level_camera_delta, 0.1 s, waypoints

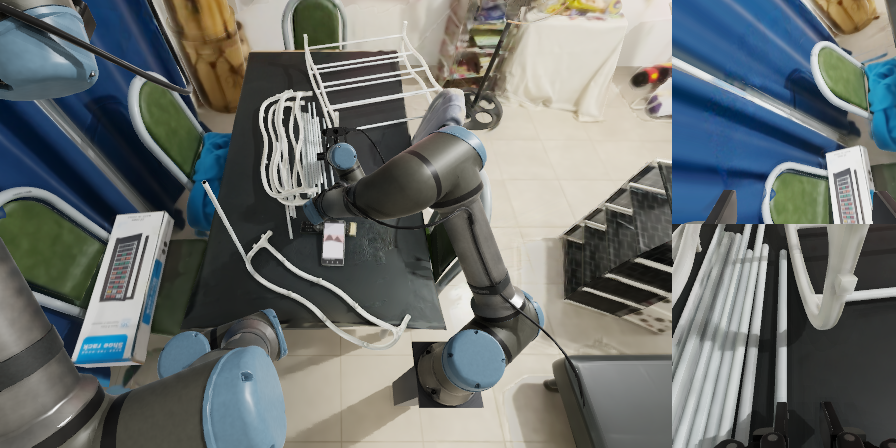R -13 948 879, -9 70 70, 99 0 13, 24. L -405 230 465, -53 65 54, 78 62 1, 88. Camera 972, 0 86 52, 100 0 0

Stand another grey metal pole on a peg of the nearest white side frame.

R500495496499500499501 L500500500500500501500
